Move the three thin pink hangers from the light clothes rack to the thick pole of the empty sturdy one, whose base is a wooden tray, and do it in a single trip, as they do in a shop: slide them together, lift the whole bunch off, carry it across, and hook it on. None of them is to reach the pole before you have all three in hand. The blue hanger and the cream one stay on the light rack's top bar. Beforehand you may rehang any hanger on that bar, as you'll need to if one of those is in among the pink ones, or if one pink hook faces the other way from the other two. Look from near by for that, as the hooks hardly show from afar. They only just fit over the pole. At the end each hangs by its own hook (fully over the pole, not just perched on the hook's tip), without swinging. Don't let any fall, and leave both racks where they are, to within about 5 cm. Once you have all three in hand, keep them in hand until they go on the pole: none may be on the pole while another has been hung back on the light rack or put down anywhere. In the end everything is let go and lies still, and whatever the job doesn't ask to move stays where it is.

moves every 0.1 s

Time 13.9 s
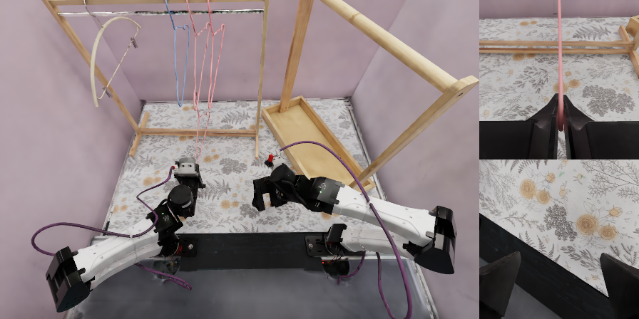C559 R521680321450577540585534540093 L458670350505504600600498496003

L536479510515516495498
L532444518520510493498
L526423521523506493498
L517427516520503492498
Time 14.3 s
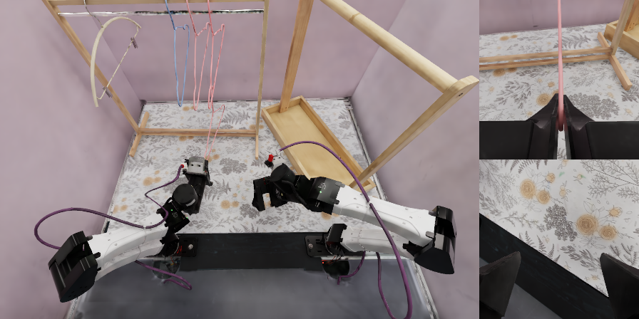C559 R521680321450577540585534540093 L467664355515494599599499485003

L512416517520500491498
L509417518519498493498
L508410522519496495498
L506430517515497496498
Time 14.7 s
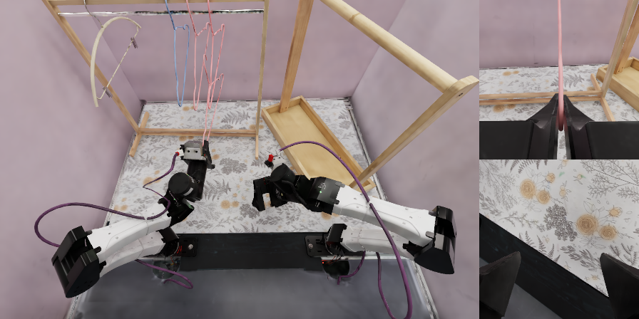C559 R521680321450577540585534540093 L470643361510478597599494488003

L506435516514497498498
L505435518513497500498
L505417523516495498498
L505411528517495498498
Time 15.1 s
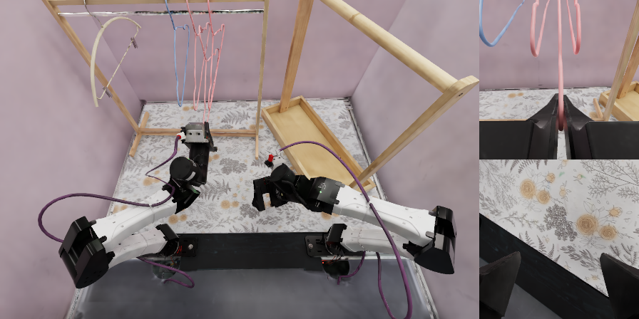C559 R521680321450577540585534540093 L471629367506471595600495492003

L505416530516495499498
L504441521512498501498
L503464510508500501498
L503482501505502502498
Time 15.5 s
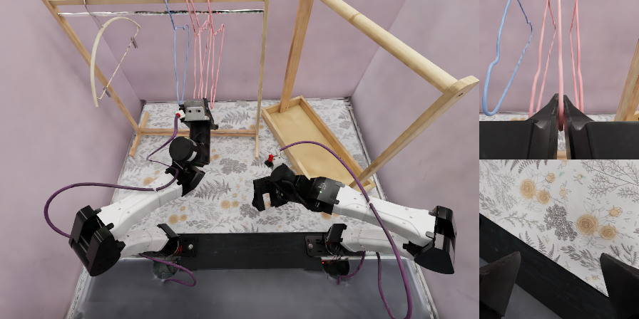C559 R521680321450577540585534540093 L472612375501461592600494497003

L503486499504502501498
L503486499504501501498
L502486499504501500498
L502487499504501500498
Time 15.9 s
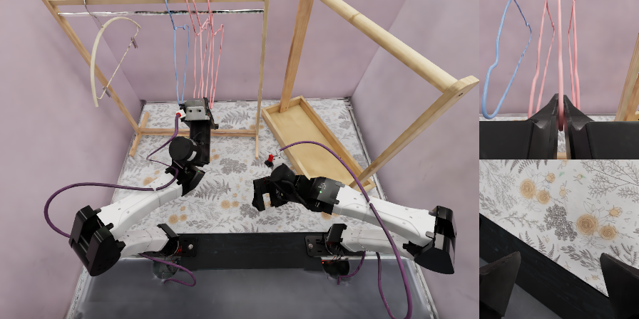C559 R521680321450577540585534540093 L472610375502460592600495496003

L502489499503501499498
L501494500
L501498501
hold
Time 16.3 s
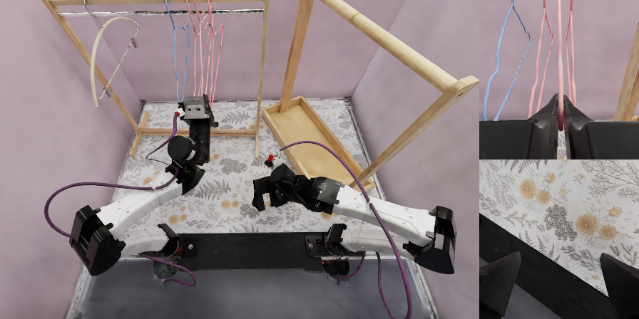C559 R521680321450577540585534540093 L473608375502458591600495495003

hold
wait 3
L498503503499499501498
L497506506498498501498
L496510510498497502498
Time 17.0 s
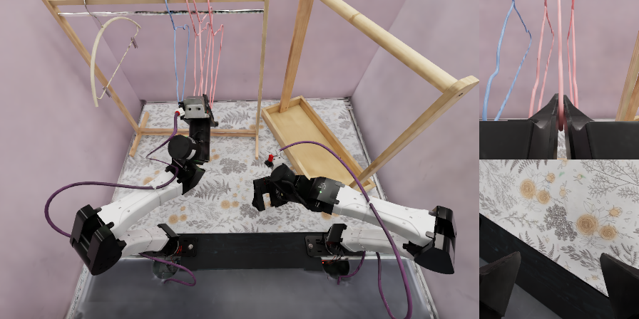C559 R521680321450577540585534540093 L472609376501458591600495496003

L496512511497497502498
L497514510497497503498
L497513508497498502498
L498512506497499502498
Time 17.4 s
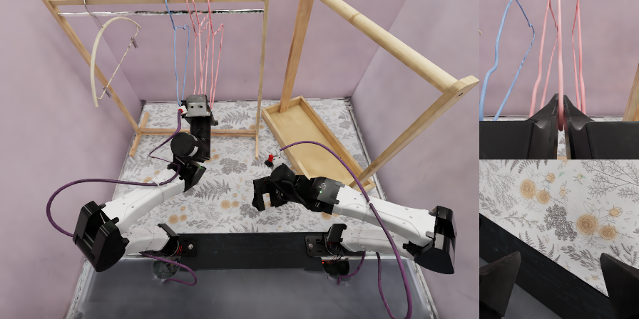C559 R521680321450577540585534540093 L471612378500460592600497499003

L499513504497499502498
L500515503497499503498
L501516503497500503498
L501518503496500503498
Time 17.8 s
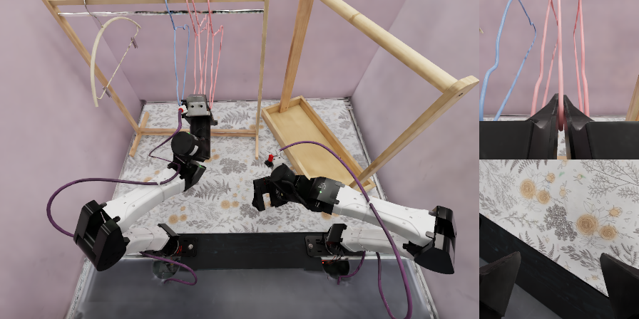C559 R521680321450577540585534540093 L471612379499461592600498500003

L501519502496500503498
L501519501496500503498
L501519501496500503498
L501518501496500503498
L501517501496500503498
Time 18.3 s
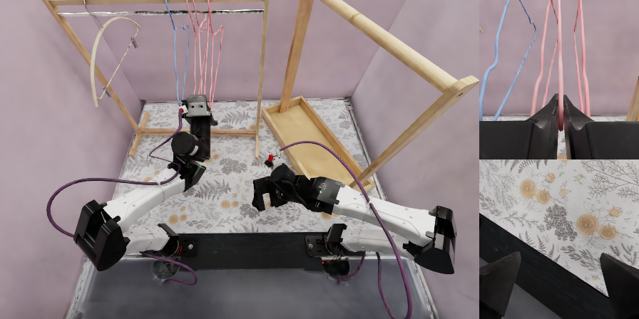C559 R521680321450577540585534540093 L471613379499461592600498500003

L501517501497500503498
L501514501497500502498
L501509501
L500502500
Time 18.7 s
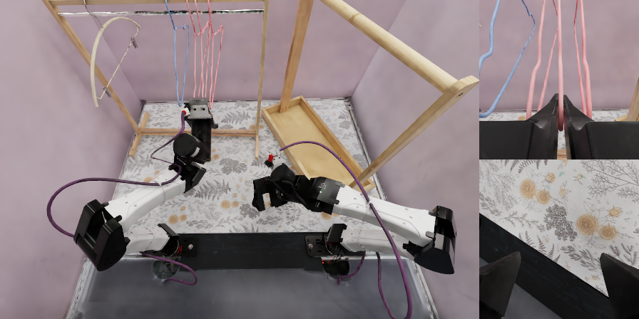C559 R521680321450577540585534540093 L471617380500463593600500500003

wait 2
L500501500500500500514
L500501500500500500513
L500501500500500500512
hold
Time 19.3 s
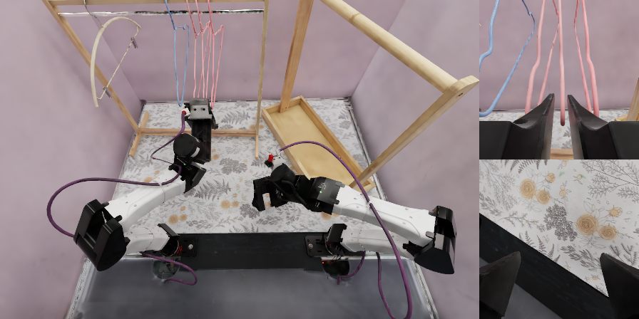C559 R521680321450577540585534540093 L471617380500464593600500500016

hold
hold
L500500486
L501500473
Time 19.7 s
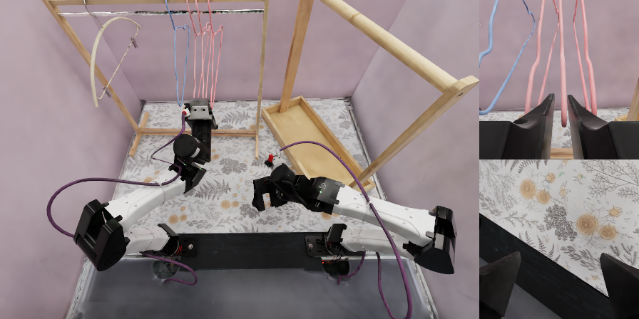C559 R521680321450577540585534540093 L471618379501464593600501500016

L499498461
L496492457
L492491467501497498500
L491495475500495499500
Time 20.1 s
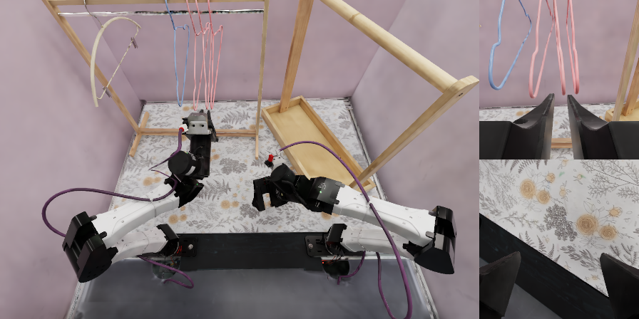C559 R521680321450577540585534540093 L472616367503462593600500497016

L493500480499495500500
L495503481498496501500
L494501483499496500500
L492498485499496499500
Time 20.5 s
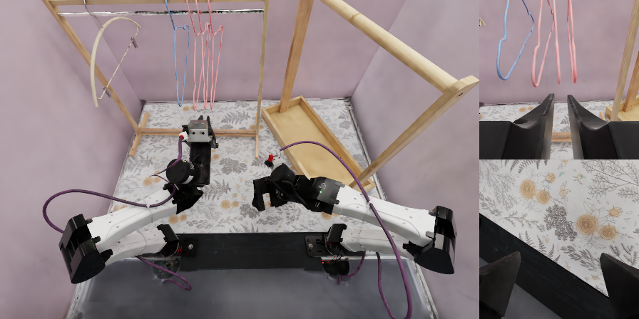C559 R521680321450577540585534540093 L472617361502463593600501498016

L493498489499497499500
L491496497500501499500
L489493503502504499500
L492496504502505499540
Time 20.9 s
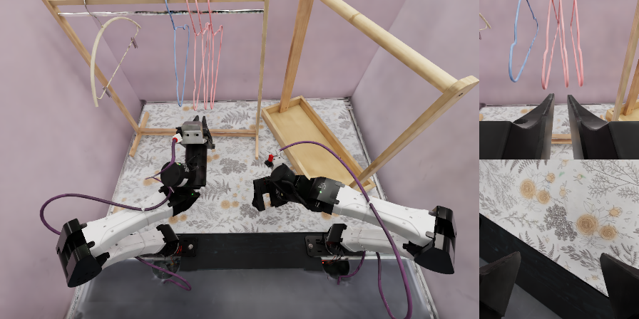C559 R521680321450577540585534540093 L469614360501460592600499499021

L499500503500505500540
L508505502499505501540
L509506502498504502533
L507506502498503502528
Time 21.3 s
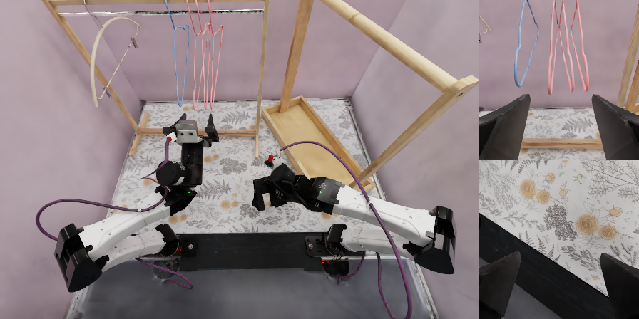C559 R521680321450577540585534540093 L468613360502459591600498497072

L506506502498502502515
L504506501498501501500
L503504501
L501503501
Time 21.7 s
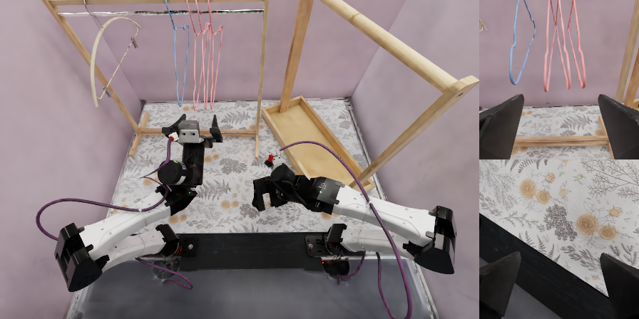C559 R521680321450577540585534540093 L469615361504460592600499495087

L501501500
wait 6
L498499500
L498499500
L498499500
hold
hold
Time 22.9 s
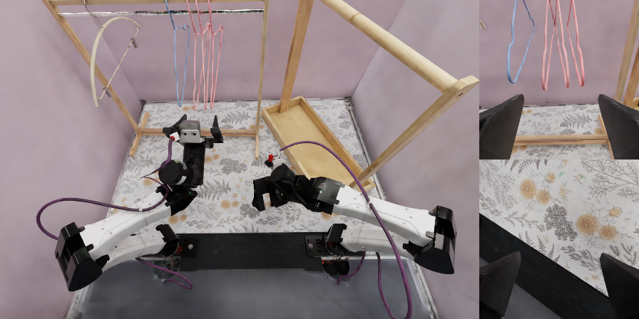C559 R521680321450577540585534540093 L469615361504461592600499495087

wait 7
L501499514
L503499527
L504498527
L506492526501503498500
L508489521502505498500
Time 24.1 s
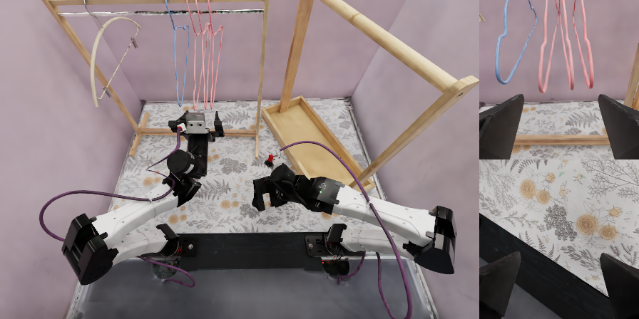C559 R521680321450577540585534540093 L469620369502465593600502499087

L505482518504505496500
L505485518503504498500
L507490516502504499500
L506490510502504499500
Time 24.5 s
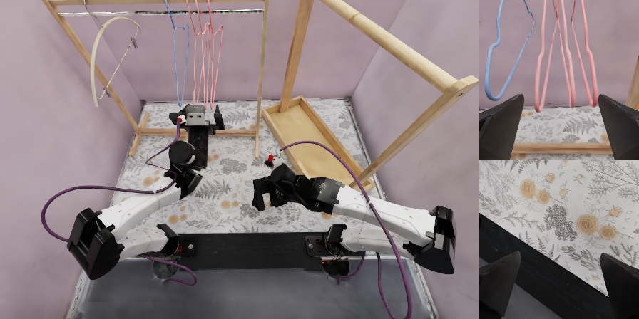C559 R521680321450577540585534540093 L470618375503464593600500497087

L505488508503504498500
L504488507503503498500
L504488509503503498500
L504487510503502498500
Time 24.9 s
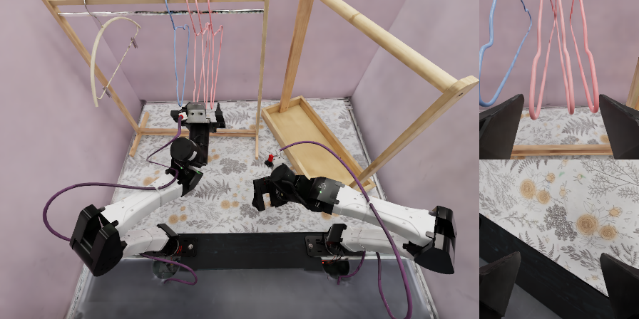C559 R521680321450577540585534540093 L470619378504464593600501496087

L503486509503502498500
L502485506503502497500
L502485503504503497500
L502486501504502498500
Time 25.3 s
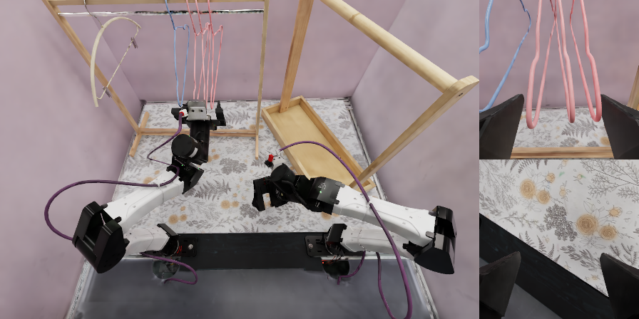C559 R521680321450577540585534540093 L470619380504464593600500496087

L502487500503502498500
L502487500503502498500
L502487500503502498500
L501488500503502498500
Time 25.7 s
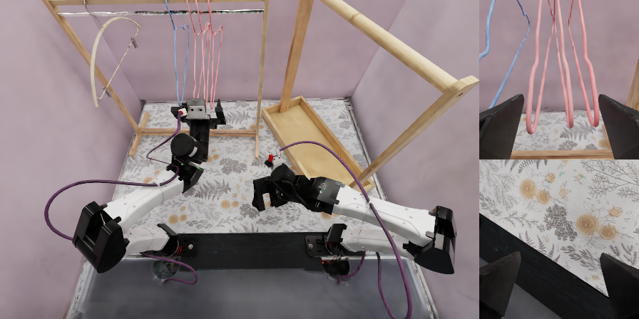C559 R521680321450577540585534540093 L471617380504462593600499495087

L501493500
L500497500
hold
hold
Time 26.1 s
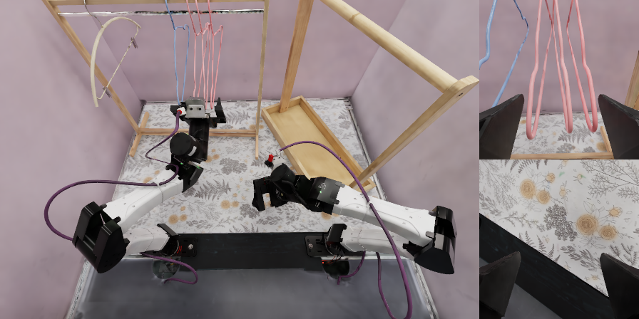C559 R521680321450577540585534540093 L471616380505461592600498494087

L500499500500500500460
L500500500500500500460
L500500500500499500460
L500501500500499500460
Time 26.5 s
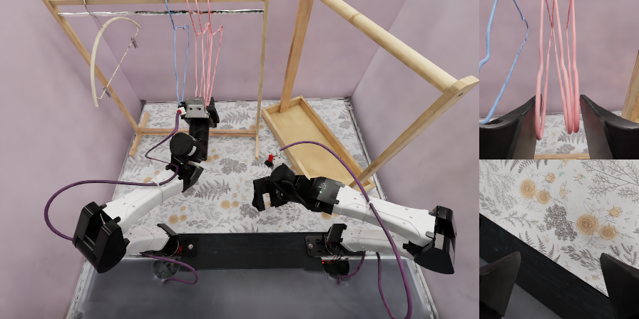C559 R521680321450577540585534540093 L471615380505461592600498494036

L499501500500499500460
L499501500499499501472
L499502500499499501490
L499501500499499501490
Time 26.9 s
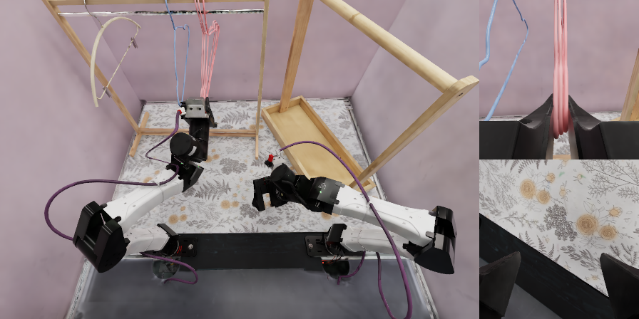C559 R521680321450577540585534540093 L471615380505461592600498494011

L499501500499499500490
L498496500500499500490
L498490499501499499490
L498487499502499498490
L498486498503500498490
L498487498503500498490
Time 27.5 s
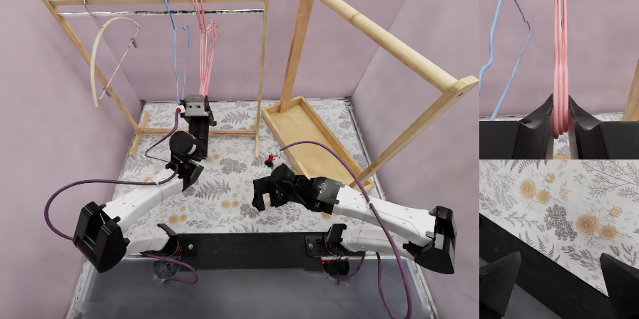C559 R521680321450577540585534540093 L471614380504461592600498495011

L499489498503501498490
L500490498503501499490
L500490498503501499490
L500490497503501498490
L500490497503501498490
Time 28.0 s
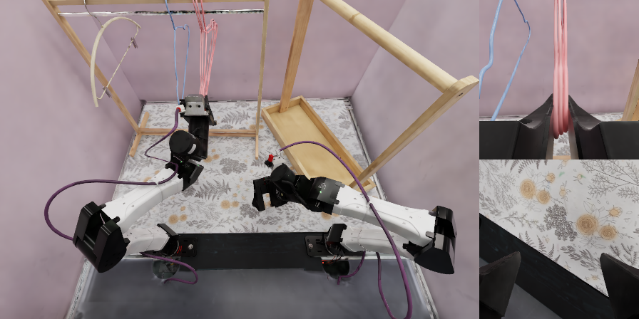C559 R521680321450577540585534540093 L471613380504461592600498495011

L500491498503501498490
L500492498503501499490
L500493498
L500494498
L500494498
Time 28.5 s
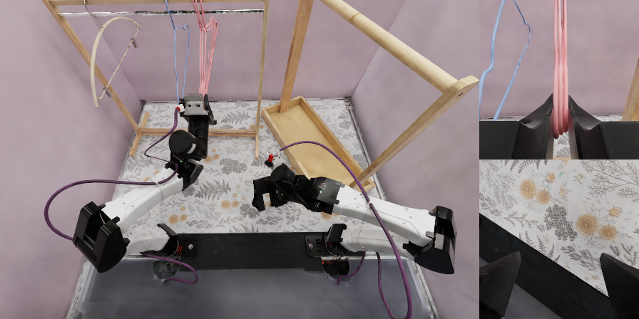C559 R521680321450577540585534540093 L471612380504460592600497495011

L500495498
L500496498
L500497499
hold
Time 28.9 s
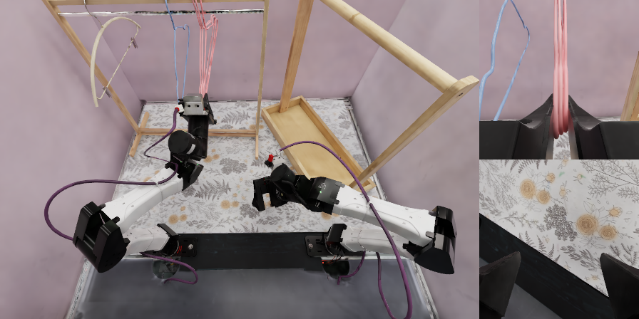C559 R521680321450577540585534540093 L471611380504459591600497494011

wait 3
L497494495501500499490
L494488491503500498490
L493482486504501497490
L494479483505501496490
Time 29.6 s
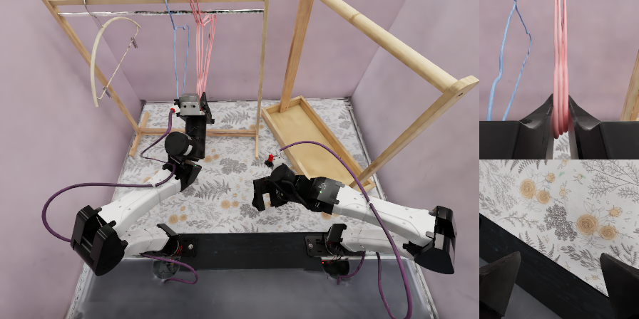C559 R521680321450577540585534540093 L469608378503456590600494493011

L498486485503502497490
L502495489501502499490
L505502494
L507509498498502501490
